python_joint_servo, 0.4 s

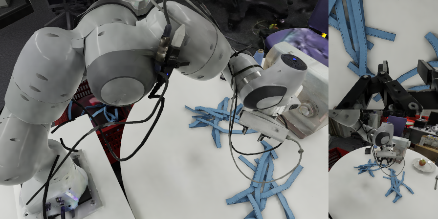R joints -24 36 9 -95 -6 131 -41, 653 -190 136, -1 1 -100, -47 88 1, 50. Camera 144 -432 843, 31 55 -77, 87 -49 0
arm.servo_j([-0.412, 0.627, 0.149, -1.661, -0.113, 2.281, -0.713])
arm.gripper.move(0.050)

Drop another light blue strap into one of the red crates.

arm.servo_j([-0.428, 0.905, 0.112, -1.286, -0.102, 2.199, -0.722])
arm.gripper.move(0.051)
